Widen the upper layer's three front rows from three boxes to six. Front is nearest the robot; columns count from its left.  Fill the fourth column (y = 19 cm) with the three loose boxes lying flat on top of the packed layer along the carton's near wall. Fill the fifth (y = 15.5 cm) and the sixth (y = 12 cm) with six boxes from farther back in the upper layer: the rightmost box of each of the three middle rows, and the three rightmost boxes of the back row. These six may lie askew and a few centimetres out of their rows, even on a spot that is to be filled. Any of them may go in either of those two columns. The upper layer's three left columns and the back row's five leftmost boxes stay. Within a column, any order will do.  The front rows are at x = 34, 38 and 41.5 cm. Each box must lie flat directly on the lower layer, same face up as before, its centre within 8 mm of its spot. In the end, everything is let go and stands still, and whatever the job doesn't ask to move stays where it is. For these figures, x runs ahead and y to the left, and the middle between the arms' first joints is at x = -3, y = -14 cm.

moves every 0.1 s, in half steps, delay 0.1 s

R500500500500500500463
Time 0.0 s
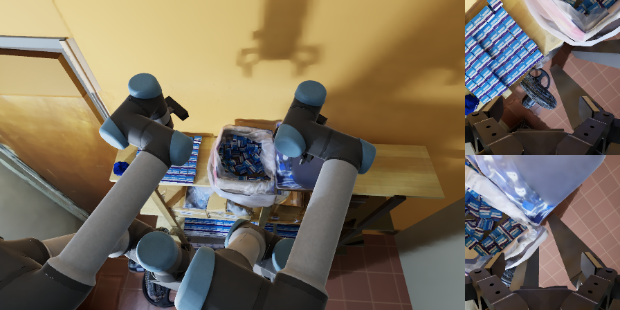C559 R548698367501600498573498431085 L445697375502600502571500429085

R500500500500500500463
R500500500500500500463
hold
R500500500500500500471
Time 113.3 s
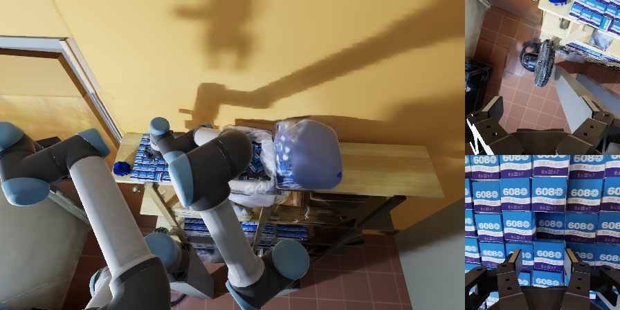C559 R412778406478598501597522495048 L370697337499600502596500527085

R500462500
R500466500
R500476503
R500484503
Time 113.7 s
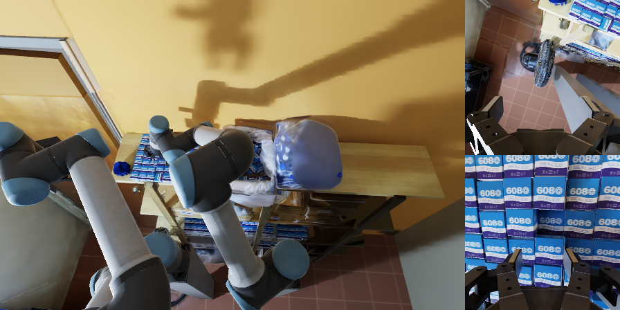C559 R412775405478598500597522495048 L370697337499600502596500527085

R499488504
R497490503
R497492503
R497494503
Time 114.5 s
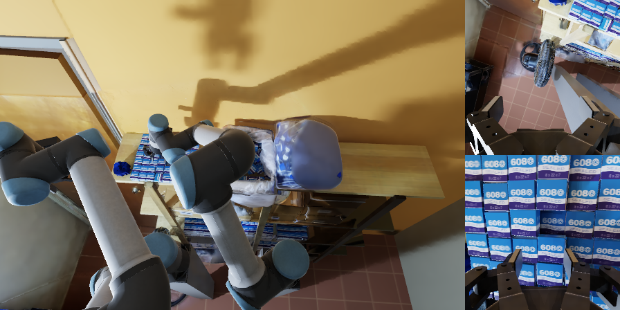C559 R412773406478598501597522495048 L370697337499600502596500527085

hold
R523506523507500495500
R582512580522504487500
R661514647541510475500
R737514697554514462500
R708510666547514467500
R726502663546514463500
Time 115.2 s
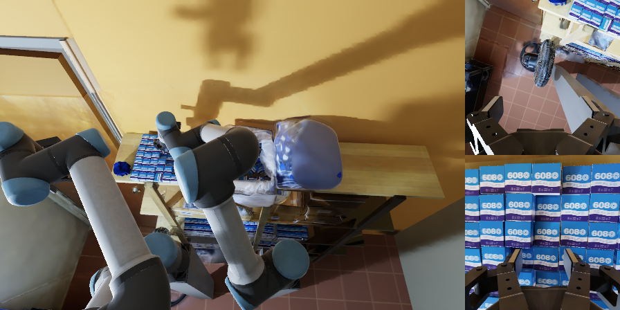C559 R427774420487598515599514494048 L370697337499600502596500527085

R693498626536514468500
R642500587525510477500
R594502553516506485500
R554504526508504491500
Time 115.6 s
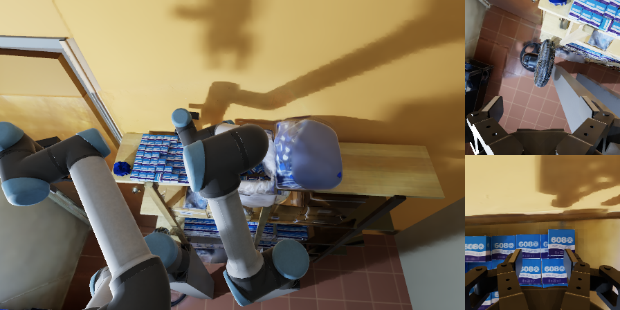C559 R450774437500595532600503490048 L370697337499600502596500527085

R528506511504502495500
R513508503
R508508499
R504508498
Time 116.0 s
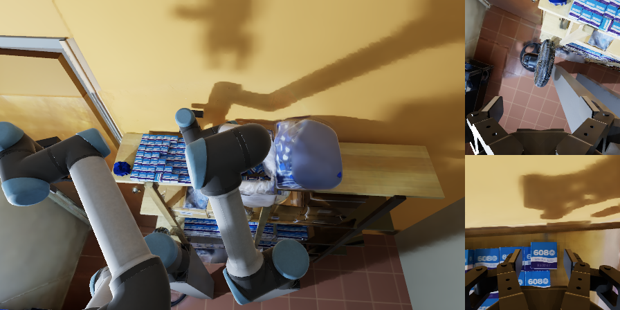C559 R454773439503594534599501489048 L370697337499600502596500527085

R503508497
R500506497
R498504499
hold
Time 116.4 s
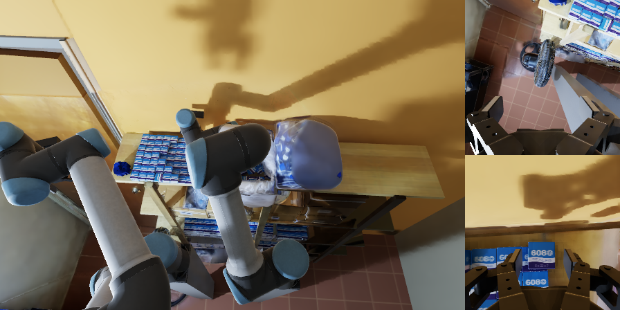C559 R455774439504594534599500489048 L370697337499600502596500527085

hold
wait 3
R497508500
R497528500
R497536500
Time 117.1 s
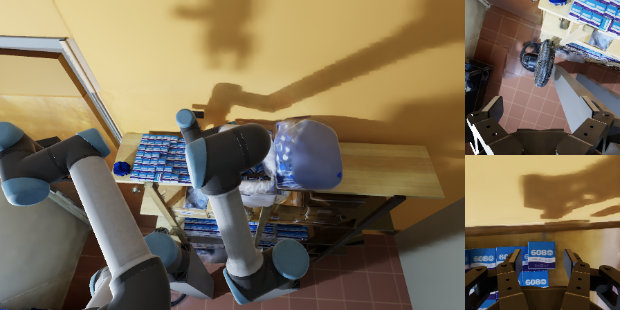C559 R455775439504594534599500489048 L370697337499600502596500527085

R497532500
R497524500
R497514500
R497506500
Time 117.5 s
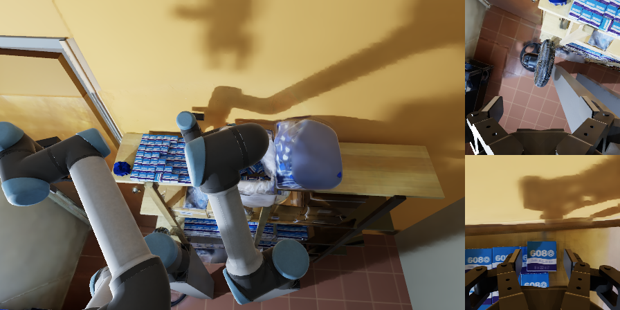C559 R455778439504594534599500489048 L370697337499600502596500527085

hold
hold
hold
hold
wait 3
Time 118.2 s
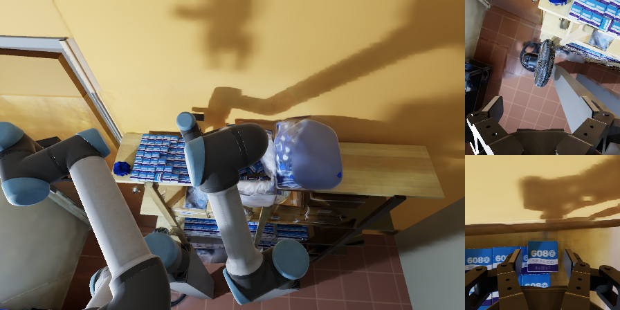C559 R455779439503594534599500489048 L370697337499600502596500527085

hold
R500500500498500499460
R500500500498500499460
R500500500498500499460
hold
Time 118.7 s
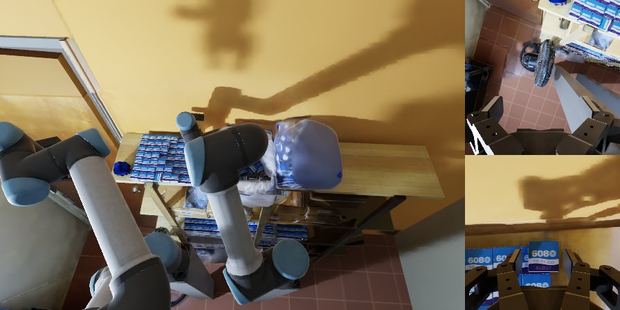C559 R454779439504594534599500489044 L370697337499600502596500527085

R503500500500502500460
R503500500500502500469
R503476500500500500469
R501450498500500500469
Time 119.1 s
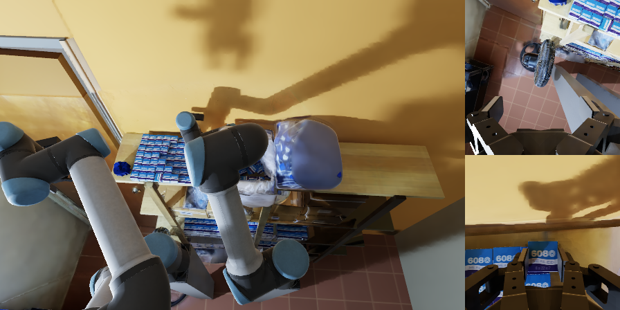C559 R455779439504594534599500489032 L370697337499600502596500527085

R500450500
R500456500
R500468503
R500478503
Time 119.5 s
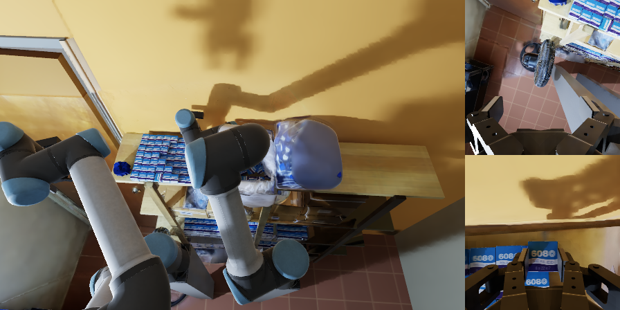C559 R455775439504594533599499489032 L370697337499600502596500527085

R500484503
R500486503
R500488503
R500492503
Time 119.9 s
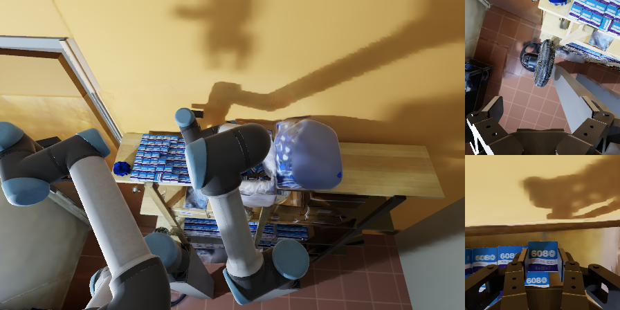C559 R455773439504594533599500489032 L370697337499600502596500527085

R500496503
hold
hold
hold
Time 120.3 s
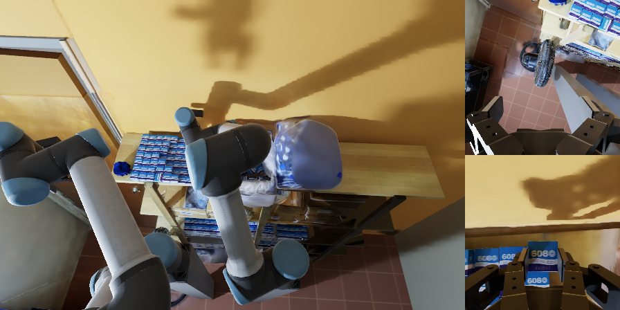C559 R454772439504594534599500489032 L370697337499600502596500527085

hold
R460504460
R382504368500494500490
R313506273500488500490
R331504289500490500490
R374502334500492500490
R398502352500492500490
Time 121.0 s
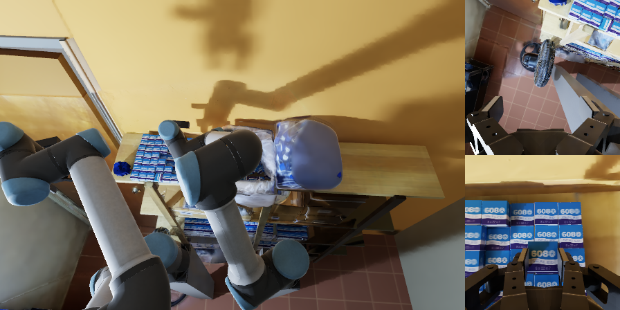C559 R438773420503594534600500492032 L370697337499600502596500527085

R435500401
R456500429
R474500456
R487500475
